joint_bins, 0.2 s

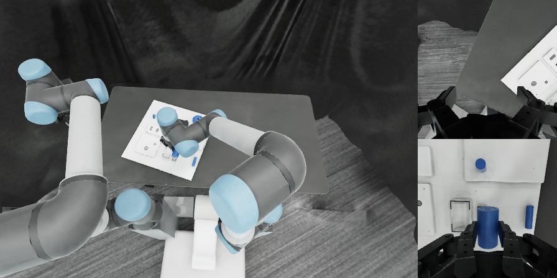R joints -143 -84 123 -129 -90 53, 281 125 93, 0 0 -100, -28 -96 0, 30. L joints -161 -104 113 -98 -90 -6, 320 500 273, 0 0 -100, 42 -91 0, 85. Camera -164 -27 1056, 46 0 -89, 2 -100 1

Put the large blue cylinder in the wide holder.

132 140 122 121 128 134 0 128 128 128 128 128 128 255
